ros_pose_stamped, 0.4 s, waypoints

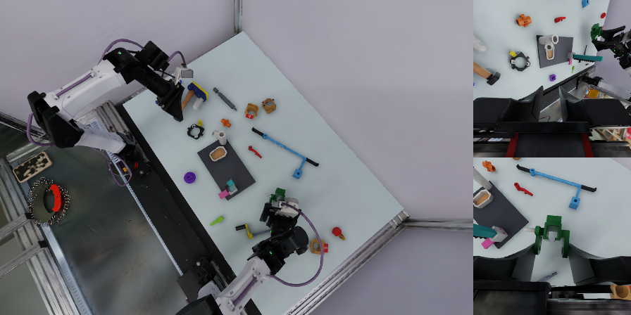R 361 -221 96, 60 60 -52, 69 -72 -3, 68. L 261 244 212, 36 -59 -72, -6 -79 62, 35. Camera 217 -169 955, 15 21 -97, 81 -59 0
right_pose: {position: {x: 0.3614, y: -0.2209, z: 0.0958}, orientation: {x: -0.811, y: -0.320, z: -0.449, w: 0.195}}
right_gripper: {position: 0.0682}
left_pose: {position: {x: 0.2612, y: 0.2439, z: 0.2119}, orientation: {x: 0.927, y: 0.034, z: 0.181, w: 0.326}}
left_gripper: {position: 0.0351}

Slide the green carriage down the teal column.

right_pose: {position: {x: 0.2645, y: -0.1657, z: 0.2159}, orientation: {x: -0.928, y: -0.104, z: -0.342, w: 0.107}}
right_gripper: {position: 0.0276}
left_pose: {position: {x: 0.2610, y: 0.2438, z: 0.2115}, orientation: {x: 0.927, y: 0.034, z: 0.180, w: 0.326}}
left_gripper: {position: 0.0349}
